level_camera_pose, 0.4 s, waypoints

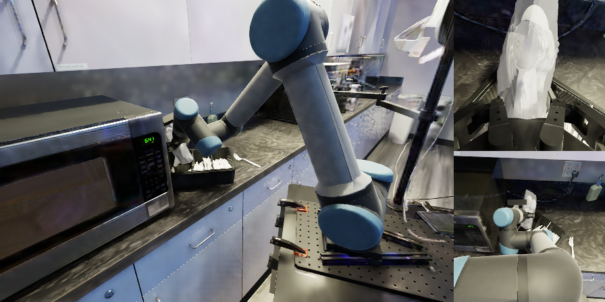R -207 363 875, -27 71 65, 77 -25 59, 44. Camera 493, -1 41 91, 100 2 0
R448591469473571565577475559044

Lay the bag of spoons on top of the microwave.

R447559456473575561570473566004
